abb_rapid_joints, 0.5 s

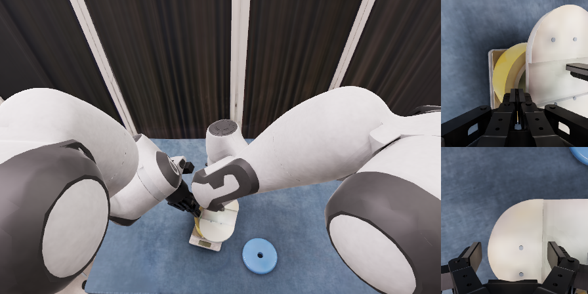R joints 33 17 0 -131 0 148 92, 448 32 90, -1 0 -100, -96 27 1, 70. L joints 3 8 -12 -148 -42 144 -1, 402 125 87, -12 -41 -90, -24 -87 43, 1. Camera 31 38 828, 66 0 -75, -1 -100 -2
T_ROB_R: MoveAbsJ [32.7,17.3,-0.4,-131.2,0.4,148.1,92.3], vmax, fine, tool0;
T_ROB_R: g_MoveTo 70.0;
T_ROB_L: MoveAbsJ [3.0,7.7,-11.7,-147.5,-42.4,143.8,-1.5], vmax, fine, tool0;
T_ROB_L: g_MoveTo 1.4;

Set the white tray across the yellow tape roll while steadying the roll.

T_ROB_R: MoveAbsJ [29.0,10.5,1.6,-134.1,6.2,145.4,81.3], vmax, fine, tool0;
T_ROB_R: g_MoveTo 70.2;
T_ROB_L: MoveAbsJ [2.7,9.7,-11.8,-146.9,-42.5,145.9,-1.3], vmax, fine, tool0;
T_ROB_L: g_MoveTo 0.2;
